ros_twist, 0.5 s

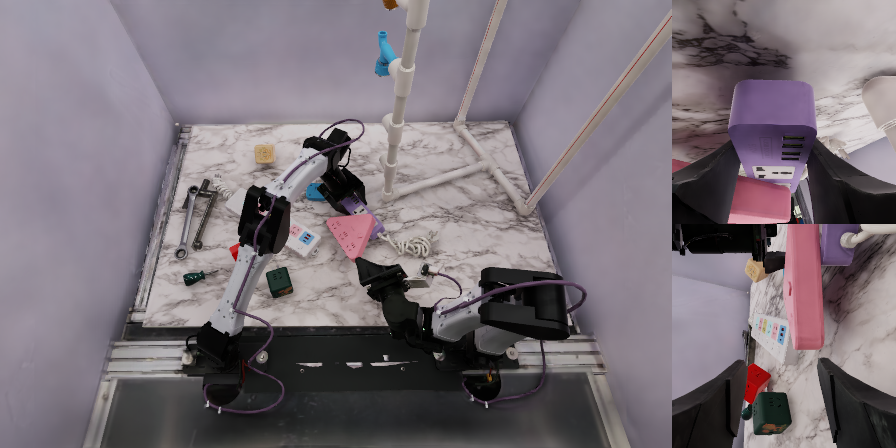R 198 -45 102, 97 19 -12, -3 -42 -91, 58. L 412 -25 39, -3 -39 -92, 56 -77 30, 50. Camera -168 40 952, 50 -1 -87, -1 -100 0

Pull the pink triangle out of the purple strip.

right_twist: {linear: {x: 0.000, y: 0.000, z: 0.000}, angular: {x: 0.00, y: 0.00, z: 0.00}}
right_gripper: {position: 0.058}
left_twist: {linear: {x: 0.001, y: 0.000, z: 0.000}, angular: {x: 0.00, y: 0.00, z: 0.00}}
left_gripper: {position: 0.008}
